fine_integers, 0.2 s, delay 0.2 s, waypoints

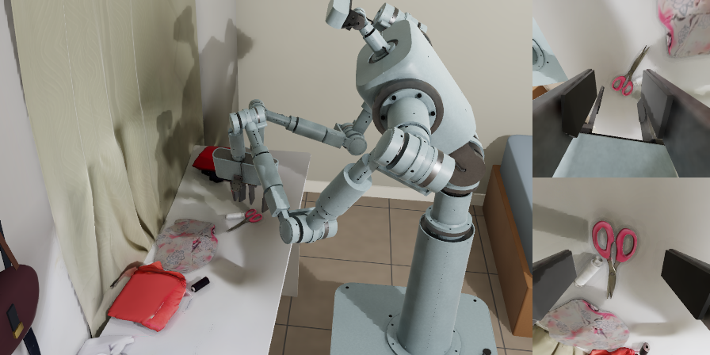R 569 -101 66, 4 10 -99, -88 48 1, 88. L 583 -6 155, -3 -21 -98, 98 -18 1, 45. Base. Head 0 66. Camera 288 1530 1298, 12 -82 -56, -99 -14 0
56899,-10123,6648,-15520,26278,975,8800,58264,-632,15506,23008,19137,-2356,4516,0,0,0,2,11532

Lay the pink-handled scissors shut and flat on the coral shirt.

56713,-10948,5507,-13922,28087,62,8800,58287,-540,15498,22959,19121,-2311,4532,-1,0,-4,0,11481
